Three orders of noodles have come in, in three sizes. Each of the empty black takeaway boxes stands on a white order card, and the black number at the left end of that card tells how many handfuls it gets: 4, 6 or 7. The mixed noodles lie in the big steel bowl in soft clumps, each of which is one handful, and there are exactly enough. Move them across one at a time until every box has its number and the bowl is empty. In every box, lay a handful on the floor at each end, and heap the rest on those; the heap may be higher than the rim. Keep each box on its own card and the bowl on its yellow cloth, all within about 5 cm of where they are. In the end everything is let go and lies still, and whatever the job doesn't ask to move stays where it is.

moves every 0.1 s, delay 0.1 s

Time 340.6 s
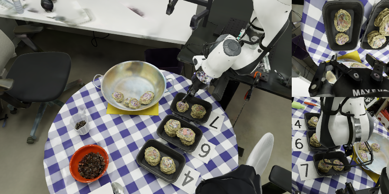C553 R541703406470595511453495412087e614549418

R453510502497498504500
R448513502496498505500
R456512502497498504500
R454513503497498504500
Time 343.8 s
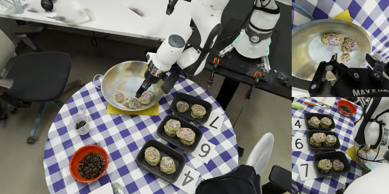C553 R489711415459591498454477414087e576566431

R502497500
R502498501
R502498501
R502498501
R502498501
R502498501
R502498501
R502498501
R502498501
R502498501
R502498501
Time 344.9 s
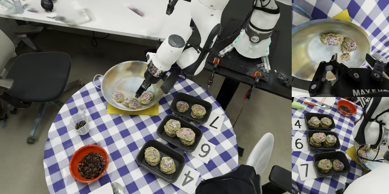C553 R489710415459591498454477414087e576566431

R502499501
hold
hold
hold
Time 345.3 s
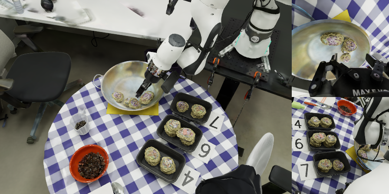C553 R490710415459591498454477414087e576565431

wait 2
R490500506502493500500
R480499512504486499500
R470498518505480499500
R462497523505478499500
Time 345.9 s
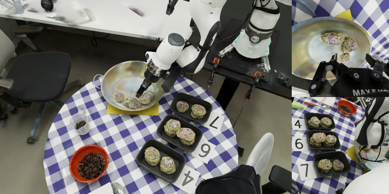C553 R488710417460591496463479409087e573565436

R459498524506477498500
R459499522507476498500
R459502519507476498500
R460506516507476498500
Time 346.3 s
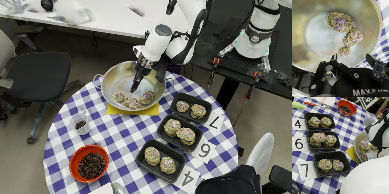C553 R477708425462592491485485402087e565566451

R461513514506476498500
R461521512506476498500
R465533507506476497500
R468542502506476497500
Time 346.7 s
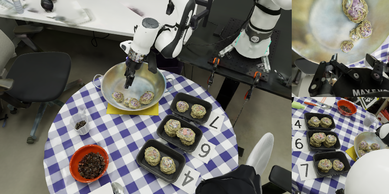C553 R468709430466594489510492401087e560570466

R473548496505478498500
R476552492504479498500
R480550491503486498500
R482547491501492499500
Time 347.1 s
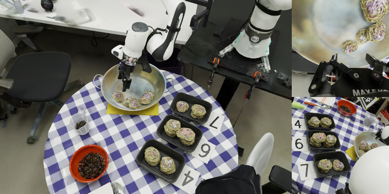C553 R463718430471595487531496405087e555580472

R484542492501497499500
R486539493
R487535494
R488532494
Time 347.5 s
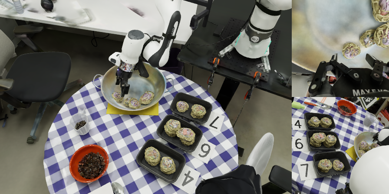C553 R460726429471595486533496406087e552589473

R490529495
R492527495
R493523495
R495521496
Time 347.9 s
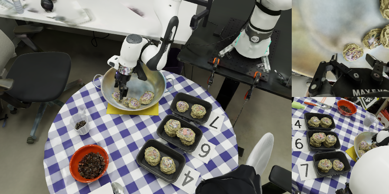C553 R458731428471595486533496406087e552594472

R496517496
R497516496
R498514497
R499514497
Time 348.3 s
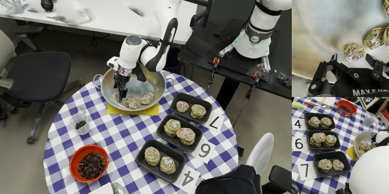C553 R457731428471595486533496406087e551595472

R500514497
R500514497
R499513497
R499509498
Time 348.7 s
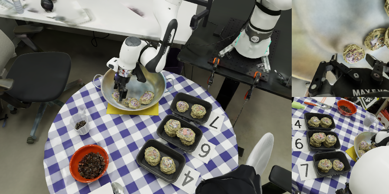C553 R458733428471595487533497406087e551597471

R498505499500500500460
R499501500499500500460
R499499501500500500460
R501497502500501500460
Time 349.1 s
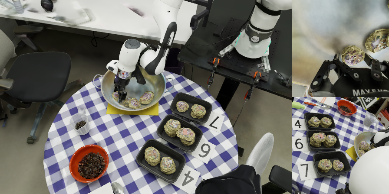C553 R457735426472595486534497406066e551599471

R500500500500500500500
R500500500500500500504
R501500500
R501499501500500500505
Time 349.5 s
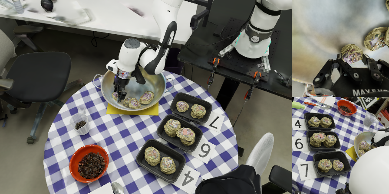C553 R457734426471595486534497406064e551599471

R502499500
R502499501
R503498503500501499500
R505498506
R505498506
R505498506
R505498506
R505498506
R505498506500502499460
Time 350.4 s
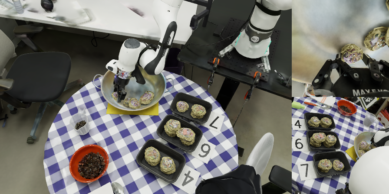C553 R457734426471595486534497406066e551599471

R505498506500502499460
R505498505500501499460
R505499505500501499460
R505499505500501499460
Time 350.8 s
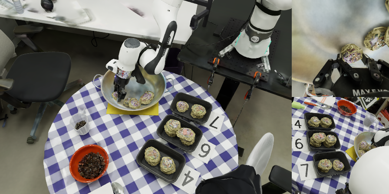C553 R457734427472595486533496406060e551598471

R504499503500501500460
R503499501500500500460
R502499499
R501499497
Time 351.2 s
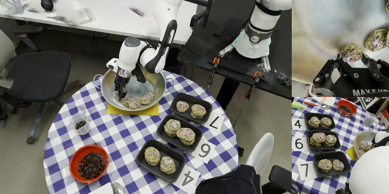C553 R458734428472595487533497406060e551597472

R500499497
R499499497
R500495497
R501490498
R504475500499501500490
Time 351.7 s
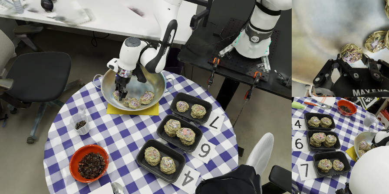C553 R459734428473595487533496406060e551595472

R506460502500503500490
R506445503500510498490
R507436504500516495490
R506432504500520492490
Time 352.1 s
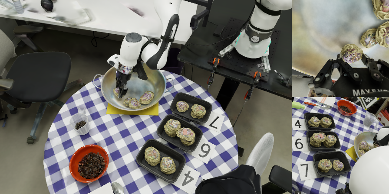C553 R460724429473595488525495403060e553587472

R506432502501522490490
R506432498501522490490
R506434496501523490490
R505453495501516492490
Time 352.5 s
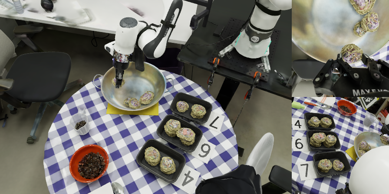C553 R460705430479598494502494400060e558573471

R505472495500509495490
R504488496500504497490
R503498496
R501500496
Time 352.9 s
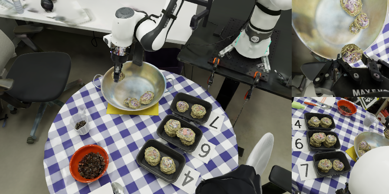C553 R462698430482598496494495400060e561567470

R498498496
R497497496
R496497496
R496497496
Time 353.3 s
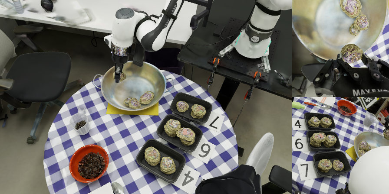C553 R462698430483598496493495400060e561567469

R496498497
R497499499
R498501500
R499502500
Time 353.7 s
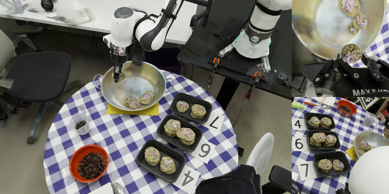C553 R461697429483598496493495400060e561567469

R499502500
R499502500
R499502500
R499502500
R499502500
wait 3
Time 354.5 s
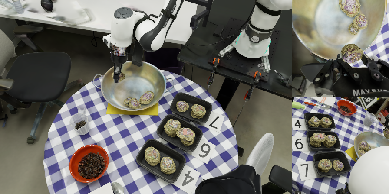C553 R461698429483599496493495400060e560567469

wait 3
R515501497500502499490
R530502494500503498490
R533501493500504498490
R543499492500505499490
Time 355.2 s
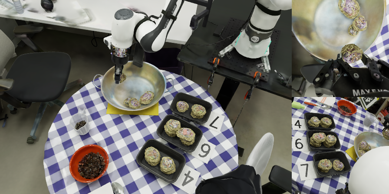C553 R465700428486599496493495400060e561567469

R547495493500507499490
R553493494500508500490
R542491499500506500490
R544491499501506500490
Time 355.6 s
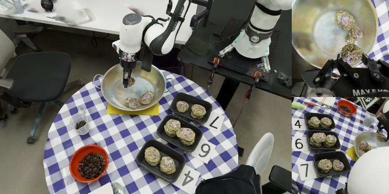C553 R476701424488599496488495401060e563563466

R547491499501507500490
R552492497500508500490
R543492498500506501490
R544492498500507501490
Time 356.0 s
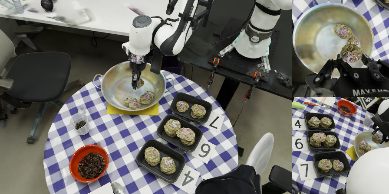C553 R487702421491600498484496401060e567558464

R546492499500507500490
R552493497500508500490
R542492499500506501490
R544492498500507501490
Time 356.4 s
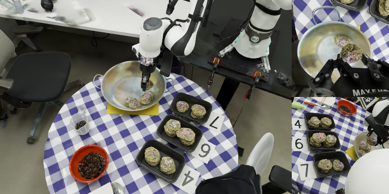C553 R497702420492600499480497402060e570555462

R546492498499507500490
R551492496499508500490
R541492498499506500490
R543492498499507501490
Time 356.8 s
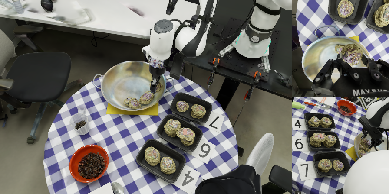C553 R510703417495600499475498403060e574551459

R545492498499507500490
R551493497499508500490
R541492498499506500490
R542494497500507501490
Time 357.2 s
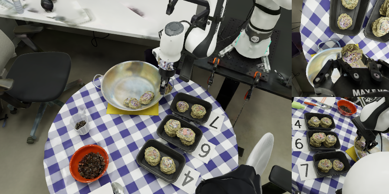C553 R521703415497600500470499404060e578548456

R544496497500507501490
R550499496499508500490
R540498498499506500490
R537506499499507500490
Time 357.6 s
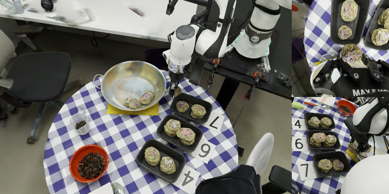C553 R533705412499600501466500406060e580546453

R534514500499507500490
R536522499499508500490
R531533498498507500490
R524538498498506500490
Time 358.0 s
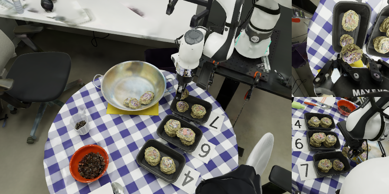C553 R541710411500600502461501408060e581548448

R516539499498505500490
R509528500498504500490
R502524499498503501490
R499520498498503501490
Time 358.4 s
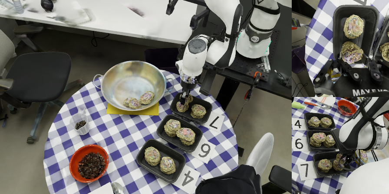C553 R545720412502600501459502409060e577554442

R498518498498503502490
R500514498498502502490
R501513498498502502490
R502511497
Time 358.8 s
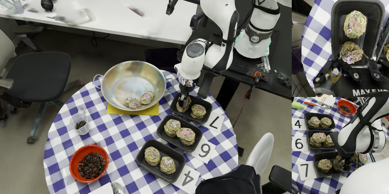C553 R544725412501600501459502409060e575559440

R502510497498502501490
R502508498498502501490
R502505498498503501490
R502502498498503501490
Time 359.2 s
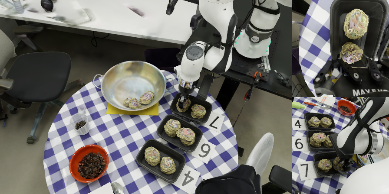C553 R544727412501600501459502409060e574561439

R502502498498503501490
R503503498498502501490
R503505499498502501490
R503506499498502501490
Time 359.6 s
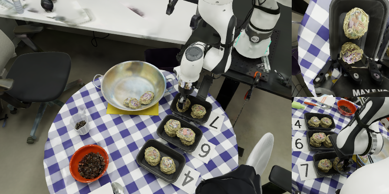C553 R544728412501600502459502409060e573562439

R503504499498502501490
R503503499498502501490
R503501498498502502525
R503500498498502502525
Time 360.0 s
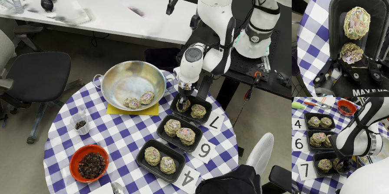C553 R544729412501600502459502409060e573563438

R503499498498502501525
R504499499498503501519
R504499500499502501510
R505500501
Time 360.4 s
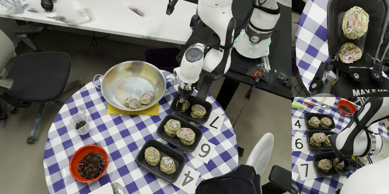C553 R543729411500600501458501409084e573563438

R505500502
R503499501
hold
hold
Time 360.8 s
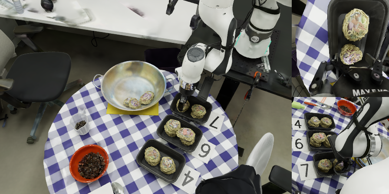C553 R545729411500600500457500410085e573563437

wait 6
R500495500
R499491500
R500484501
R501478501
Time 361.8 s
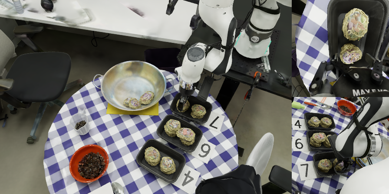C553 R544729411499600500458500409085e574562437

R502465503
R502453504501501500500
R489443505501502505491
R477436507501503509491
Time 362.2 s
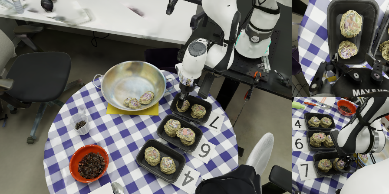C553 R542721410497600499457497410084e577556439

R467449509502503511493
R463464509502503511500
R461480507502503510500
R472492505502502506500
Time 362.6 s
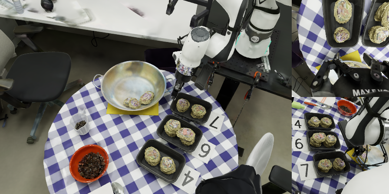C553 R530705412484599499455491411076e586547441

R467501502501502507500
R460506500500502508500
R452511500500502510500
R461513499501501508500
